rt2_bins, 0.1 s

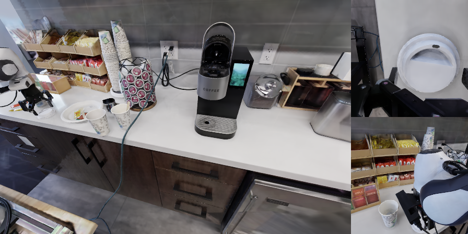R 474 372 26, 0 -3 -100, 100 0 0, 88. Camera 57 -590 495, 75 26 -61, 31 -95 -3

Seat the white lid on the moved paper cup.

0 128 128 128 128 128 128 0
